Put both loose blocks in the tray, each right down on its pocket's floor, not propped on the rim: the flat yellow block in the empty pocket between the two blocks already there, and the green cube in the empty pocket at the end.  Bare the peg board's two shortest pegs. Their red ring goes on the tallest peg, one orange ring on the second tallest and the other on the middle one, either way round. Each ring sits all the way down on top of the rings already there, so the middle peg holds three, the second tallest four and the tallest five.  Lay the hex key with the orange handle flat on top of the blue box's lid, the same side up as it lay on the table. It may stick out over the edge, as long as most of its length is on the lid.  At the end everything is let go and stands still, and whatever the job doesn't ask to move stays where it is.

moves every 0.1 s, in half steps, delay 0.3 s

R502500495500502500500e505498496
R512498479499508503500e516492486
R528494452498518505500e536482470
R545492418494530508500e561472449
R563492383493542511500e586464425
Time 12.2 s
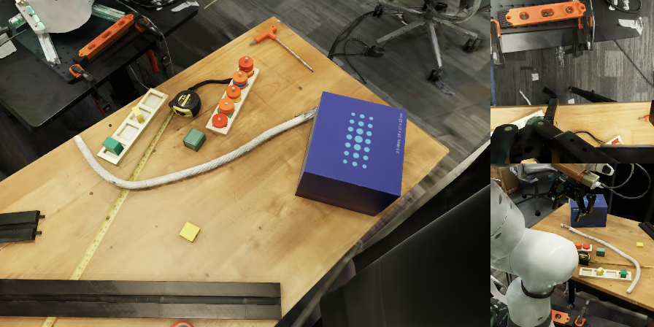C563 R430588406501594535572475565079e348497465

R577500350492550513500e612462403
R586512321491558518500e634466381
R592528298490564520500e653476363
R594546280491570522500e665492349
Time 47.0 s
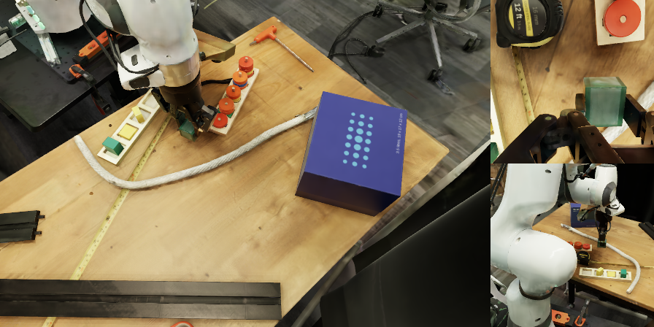C563 R467644351500600499587499451034e402504416

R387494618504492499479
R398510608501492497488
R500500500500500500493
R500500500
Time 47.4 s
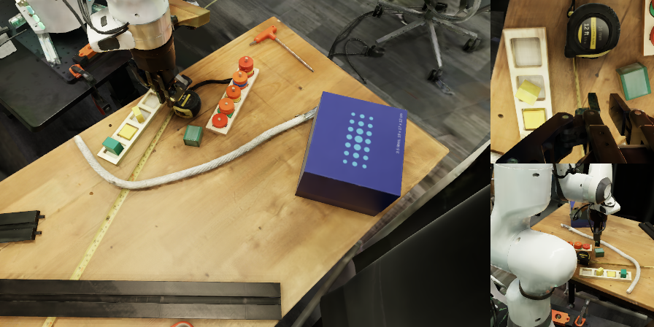C563 R452639366498600500588502452007e393497426

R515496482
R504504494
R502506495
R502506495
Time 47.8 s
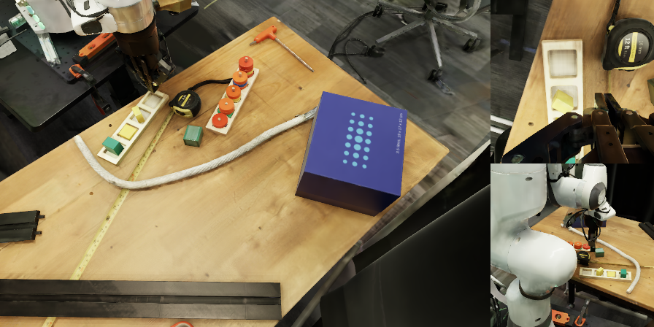C563 R448639370499600499588501452000e389495430

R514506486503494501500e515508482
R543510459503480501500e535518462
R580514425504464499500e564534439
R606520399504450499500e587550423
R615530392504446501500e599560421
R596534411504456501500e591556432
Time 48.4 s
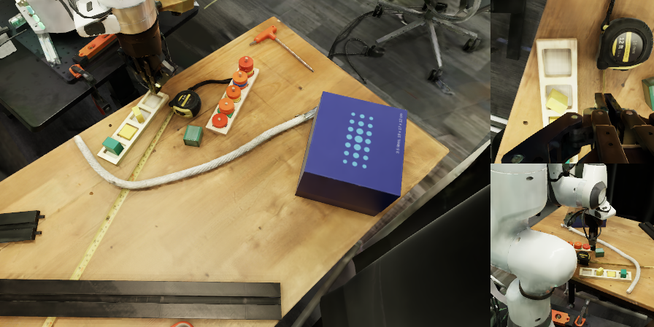C563 R452639367499600498590500457000e392496428

R565532443507472502500e566544451
R536524470507484502500
R519512487507490502500
R511504494506492500500
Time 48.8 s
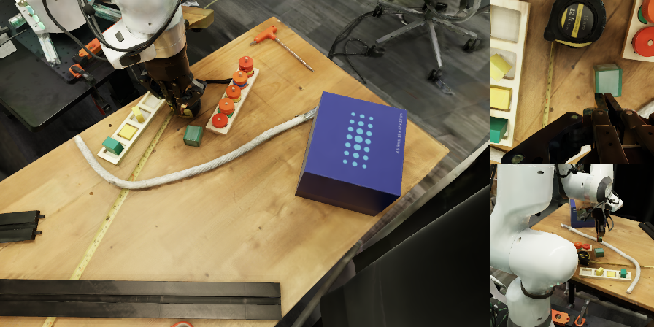C563 R465642354500600497597500477000e400501421

R508500497506494500500
R506500498506496498500
R506502498
R504504499
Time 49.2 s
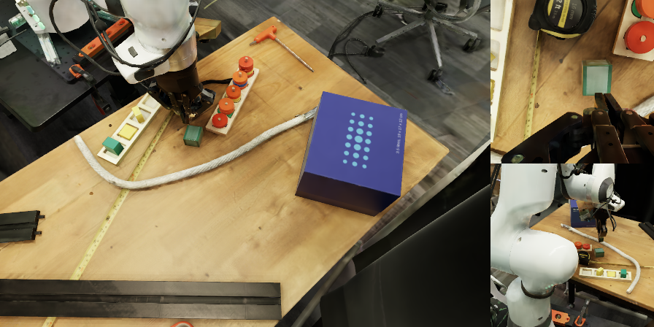C563 R467643353499600498598501480000e404503418

R502504499
hold
hold
hold
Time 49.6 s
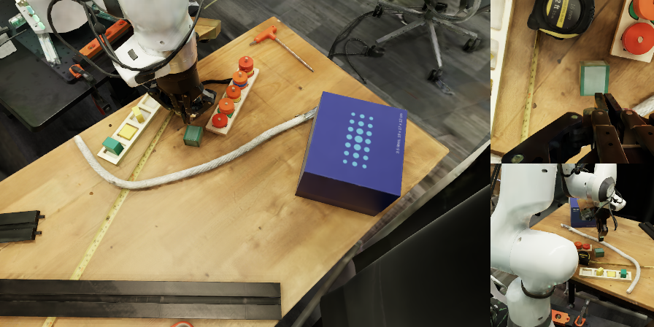C563 R468643352500600500598500481000e404504418

hold
hold
R498508501500500500540
R498518501500500500540
R500540500500500500540
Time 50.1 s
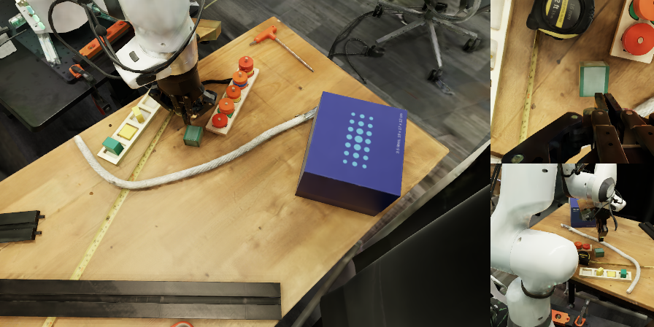C563 R468643352500600500598500482000e405504418

R500558500498500501540
R503566497497500499540
R507568495497500497532
R508558493497500497524
